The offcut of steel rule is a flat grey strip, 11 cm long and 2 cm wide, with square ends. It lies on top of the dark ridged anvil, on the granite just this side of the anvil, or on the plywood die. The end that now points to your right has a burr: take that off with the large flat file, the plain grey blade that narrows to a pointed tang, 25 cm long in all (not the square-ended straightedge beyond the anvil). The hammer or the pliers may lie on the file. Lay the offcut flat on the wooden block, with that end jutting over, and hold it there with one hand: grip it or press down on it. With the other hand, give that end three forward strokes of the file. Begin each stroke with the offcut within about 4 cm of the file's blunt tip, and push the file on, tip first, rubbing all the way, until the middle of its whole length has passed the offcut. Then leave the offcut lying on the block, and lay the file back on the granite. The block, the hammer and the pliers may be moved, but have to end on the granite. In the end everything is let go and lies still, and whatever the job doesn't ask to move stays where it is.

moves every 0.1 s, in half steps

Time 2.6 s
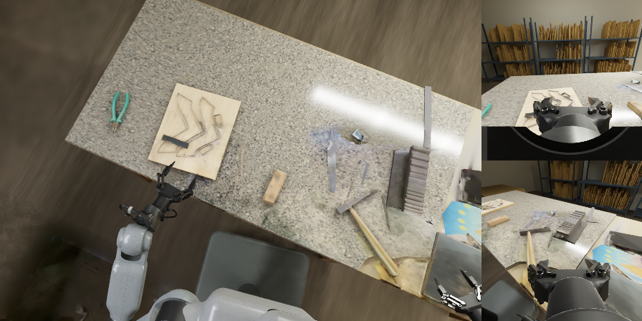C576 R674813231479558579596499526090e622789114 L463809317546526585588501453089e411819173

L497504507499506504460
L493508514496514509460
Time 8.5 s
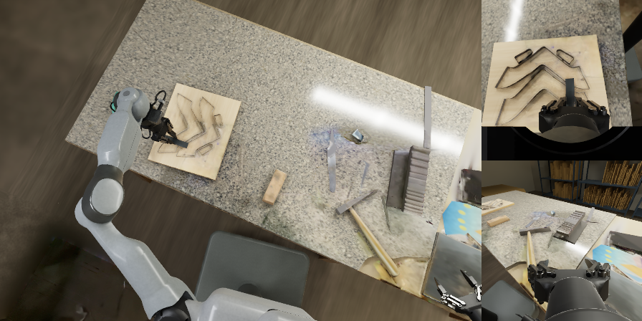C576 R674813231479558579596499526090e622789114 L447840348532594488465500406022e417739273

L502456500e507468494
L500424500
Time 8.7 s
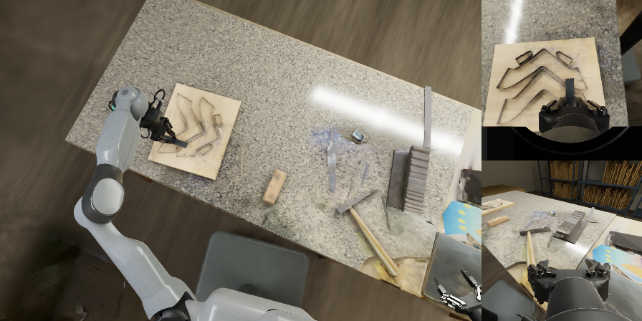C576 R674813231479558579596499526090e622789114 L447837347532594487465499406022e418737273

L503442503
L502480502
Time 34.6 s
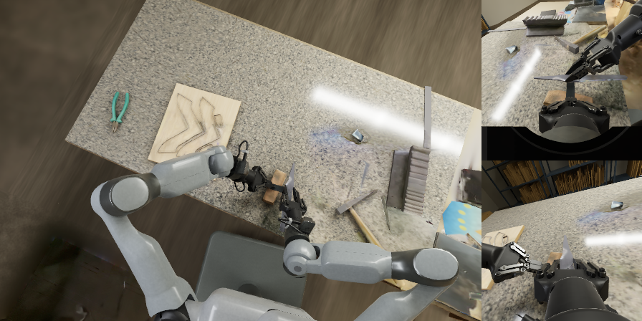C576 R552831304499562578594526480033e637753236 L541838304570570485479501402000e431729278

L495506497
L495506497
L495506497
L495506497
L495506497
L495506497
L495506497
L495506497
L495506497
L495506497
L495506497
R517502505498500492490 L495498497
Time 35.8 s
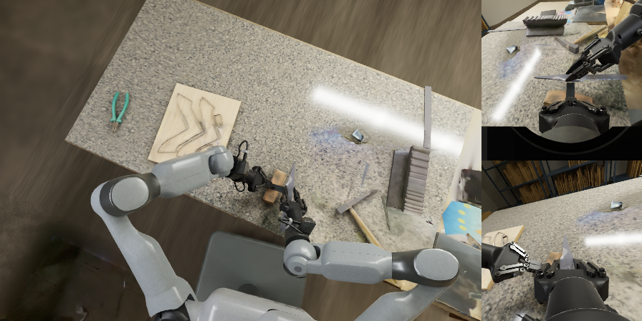C576 R552831304500562578594526480033e637753235 L541838304570570485479501402000e431729278

R537506509497500484490 L495490497
R556508515494502481490 L495470497
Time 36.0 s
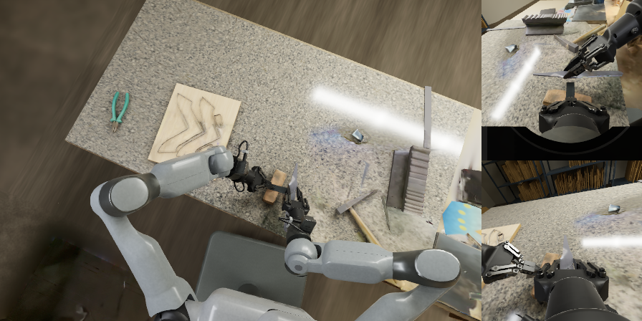C576 R556832305503564577596519480033e637751235 L540837303569571485479500402000e431728277

R565510517493502477490 L498448500
R568512520493502477490 L488434509502500498540
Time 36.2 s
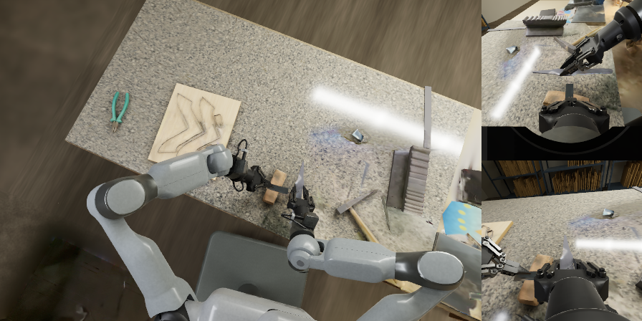C576 R561832306507565576597513480033e638750234 L539834303568571485479499402000e430726276

R565516519493502479490e493460497 L475432509502502498540
R548528514495502485490e487470507 L468440511502500498532
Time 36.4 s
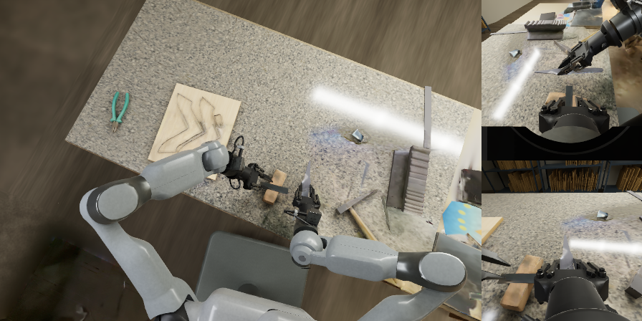C576 R569835308514566574598504479033e638747233 L536827304569571484478500402032e426723272

R529538512498500488490 L466446511502500498513
R511546504 L465450509
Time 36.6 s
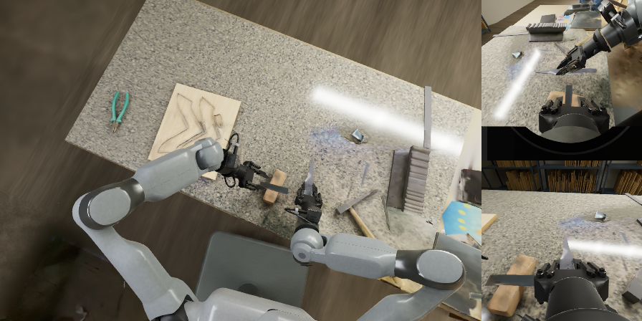C576 R571838309516566574598500479033e636746234 L532822305569571484478499402039e423722269

R503550497 L466450511
R499536496e483502518 L470454513
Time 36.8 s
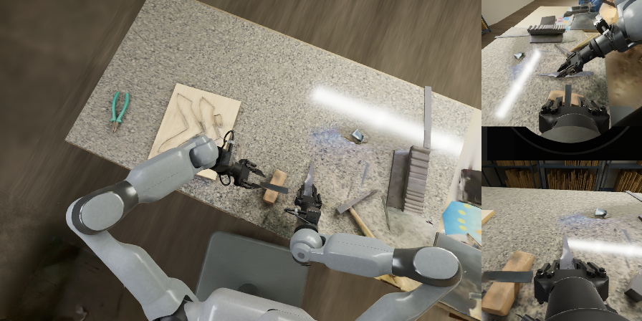C576 R571841309516566573598500479033e636748235 L529819305569571484478499402039e420721267

R500524498e485492515 L474458512
R500504502500500500516 L486474509e481504486
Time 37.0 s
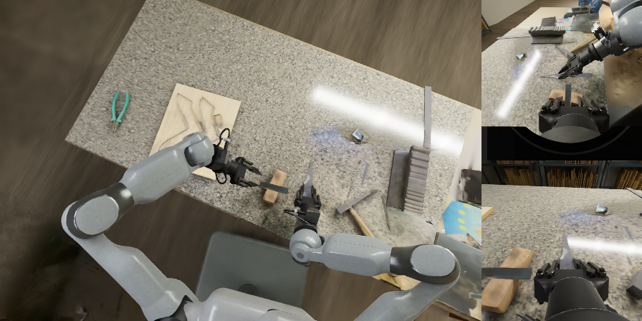C576 R571844308516567573598500479033e634747237 L525815306569571484478500402039e418720264

R500496502500500500516 L497486507e489506494
R500466502500500500514 L504492501
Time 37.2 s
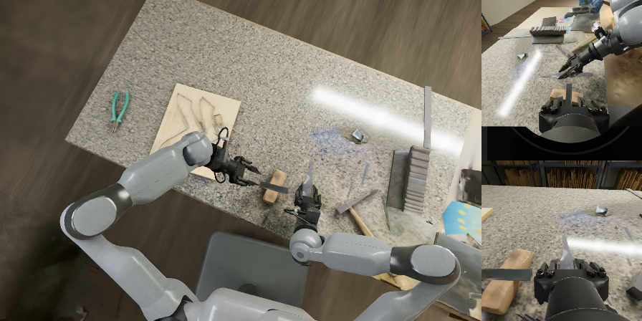C576 R571843309516567573598500479045e635745236 L525815307569571485478500402039e417721264

R500442500 L504492501
R501430504e502448479 L504492499
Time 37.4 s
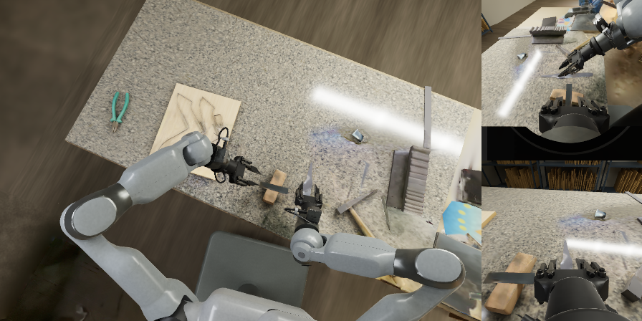C576 R571837308516567572598500479048e635742234 L525815307569571485478500402039e417721264

R501454504e496458489 L504492501
R501462504 L502494502
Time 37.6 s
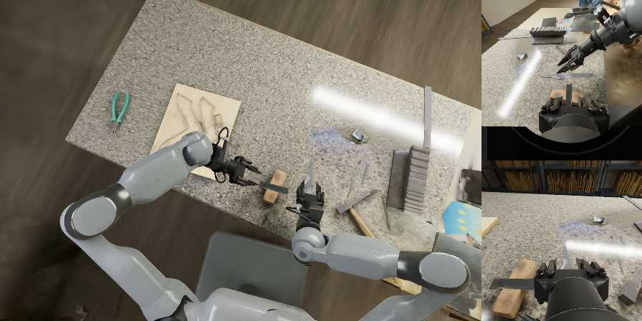C576 R571832309516566573598500478048e635738233 L525815307569571485478500402039e417721264

R500470498 L502496500
R500466500
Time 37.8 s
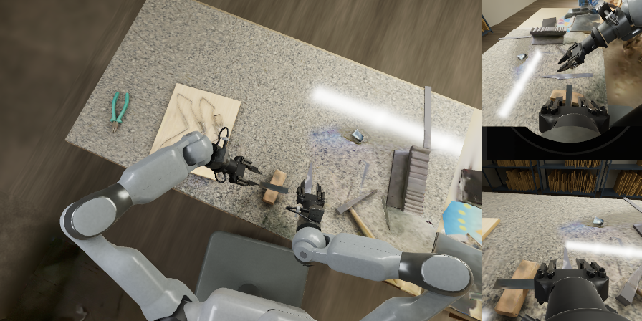C576 R571830309516567573598500479048e635736232 L525814307569571485478500402039e417721264

R502472500
R502478500e493472495
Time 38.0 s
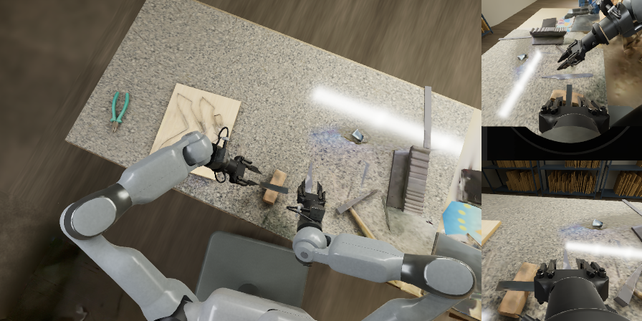C576 R571826309516567573598500479048e636734230 L525814307569571485478500402039e417721264

R500484500e489472496
R500486502
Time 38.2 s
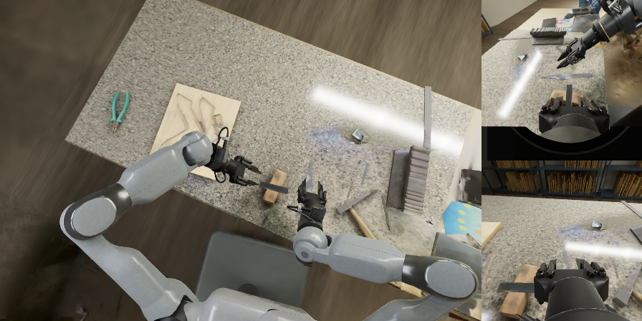C576 R571824309516566573598500479048e635732230 L525814307569571485478500402039e417721264

R500490500
R500492498
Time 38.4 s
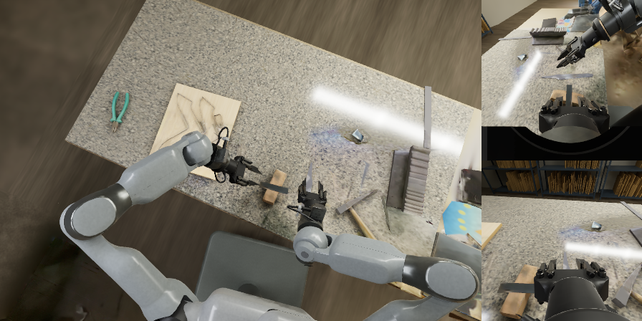C576 R571823309516566573598500479048e635731229 L525814307569571485478500402039e417721264

R500490498
R500492498e491480498
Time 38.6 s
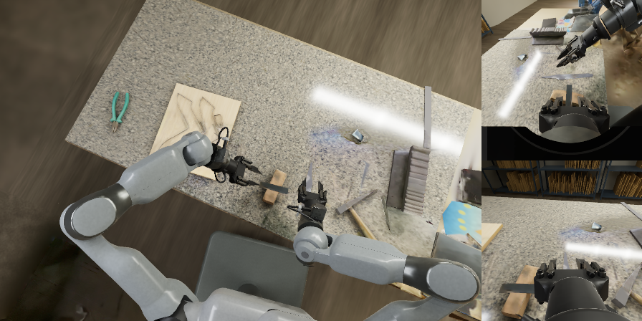C576 R571822309516566573598500479048e635730229 L525814307569571485478500402039e417721264

R500496500e492482500
hold
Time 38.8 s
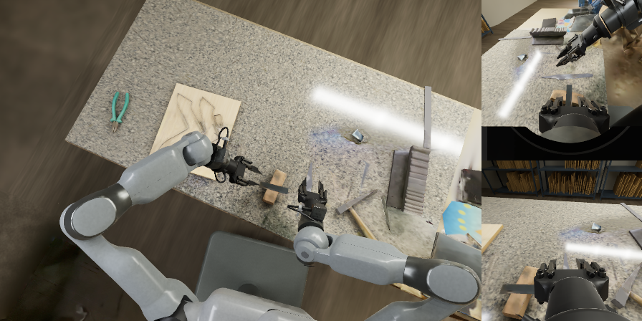C576 R571821309516566573598500479048e635728228 L525814307569571485478500402039e417721264

hold
R502504498
R502504498
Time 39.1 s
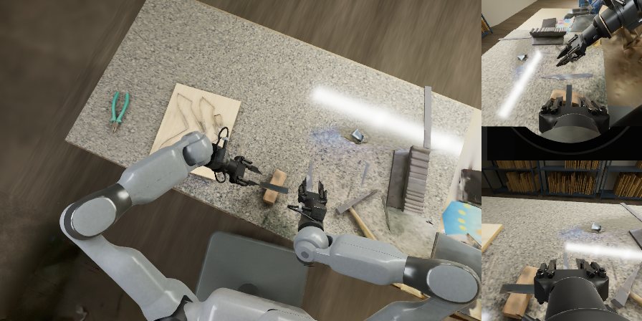C576 R571821309516566573598500479048e634728228 L525814307569571485478500402039e417721264

hold
hold
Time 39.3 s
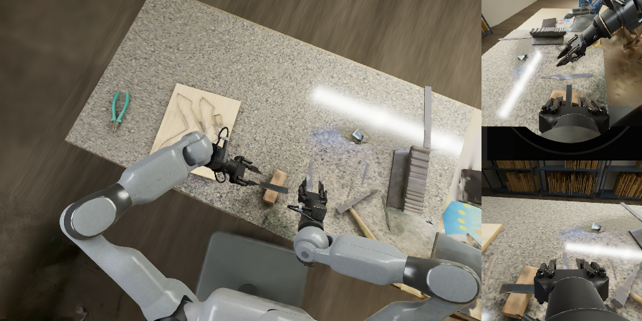C576 R571822309516566573598500479048e634728228 L525814307569571485478500402039e417721264

hold
hold
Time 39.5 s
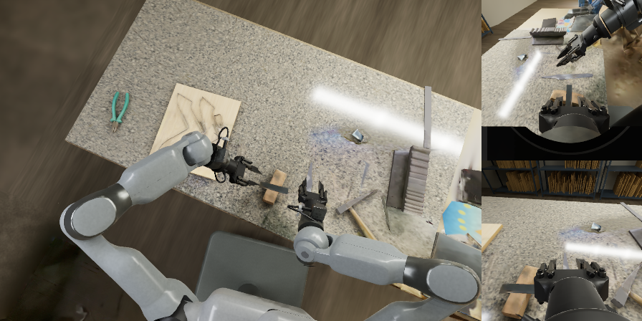C576 R571822309516566573598500479048e634728228 L525814307569571485478500402039e417721264

hold
hold
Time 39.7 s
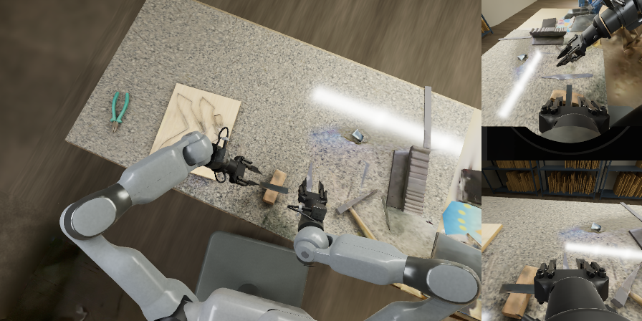C576 R571822309516566573598500479048e634728228 L525814307569571485478500402039e417721264

hold
hold
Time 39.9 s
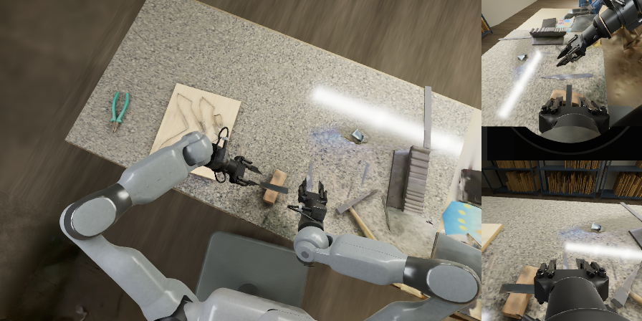C576 R571822309516566573598500479048e634728228 L525814307569571485478500402039e417721264

hold
hold
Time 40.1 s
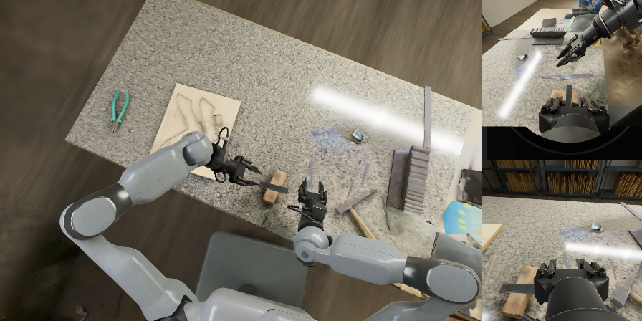C576 R571822309516566573598500479048e634728228 L525814307569570485478500402039e417721264

hold
hold
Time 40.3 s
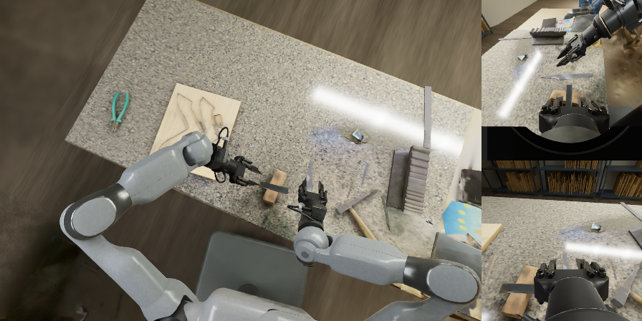C576 R571822309516567573598500479048e634728228 L525814307569570485478500402039e417721264

done
